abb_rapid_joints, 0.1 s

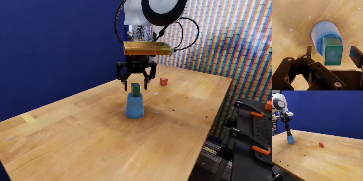R joints 20 22 0 -121 0 144 60, 542 201 111, 0 0 -100, 64 77 0, 72. Camera 242 600 330, 54 -73 -41, -79 -61 3
MoveAbsJ [20.1,21.9,0.2,-121.3,-0.2,144.2,60.1], vmax, fine, tool0;
g_MoveTo 72.3;

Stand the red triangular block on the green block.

MoveAbsJ [20.1,21.7,0.2,-121.5,-0.2,144.2,60.0], vmax, fine, tool0;
g_MoveTo 88.1;
